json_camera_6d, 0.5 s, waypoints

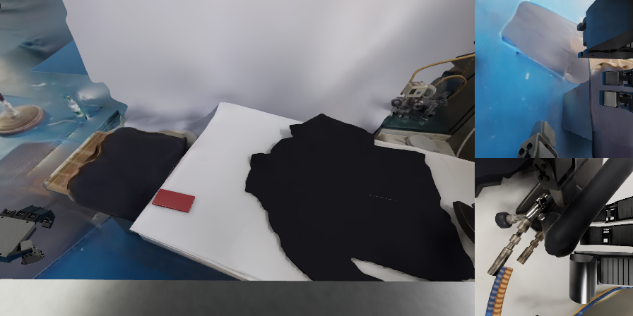R 844 217 709, -1 65 76, -95 23 -21, 21, tips -60 -76 128, -66 -109 132, -37 -113 120, -5 -90 64. L -625 258 703, -12 69 71, -41 -69 60, 85, tips -59 65 140, -76 159 130, -55 188 129, -11 105 32. Base. Camera 775, 0 -64 -76
{"right": {"position": [0.844, 0.217, 0.709], "rotation": [0.307, 0.727, -0.614, -0.952, 0.227, -0.206], "gripper": 0.021, "thumb": [-0.060, -0.076, 0.128], "index": [-0.066, -0.109, 0.132], "middle": [-0.037, -0.113, 0.120], "ring": [-0.005, -0.090, 0.064]}, "left": {"position": [-0.625, 0.258, 0.703], "rotation": [-0.905, 0.214, -0.368, -0.408, -0.687, 0.602], "gripper": 0.085, "thumb": [-0.059, 0.065, 0.140], "index": [-0.076, 0.159, 0.130], "middle": [-0.055, 0.188, 0.129], "ring": [-0.011, 0.105, 0.032]}, "base": [0.000, 0.000, 0.000]}

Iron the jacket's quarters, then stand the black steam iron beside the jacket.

{"right": {"position": [0.845, 0.203, 0.693], "rotation": [0.307, 0.728, -0.614, -0.952, 0.227, -0.206], "gripper": 0.000, "thumb": [-0.060, -0.076, 0.128], "index": [-0.066, -0.110, 0.132], "middle": [-0.036, -0.112, 0.119], "ring": [-0.006, -0.090, 0.064]}, "left": {"position": [-0.625, 0.258, 0.703], "rotation": [-0.905, 0.215, -0.367, -0.408, -0.686, 0.602], "gripper": 0.087, "thumb": [-0.058, 0.066, 0.140], "index": [-0.075, 0.159, 0.130], "middle": [-0.055, 0.187, 0.129], "ring": [-0.011, 0.105, 0.032]}, "base": [0.000, 0.000, 0.000]}
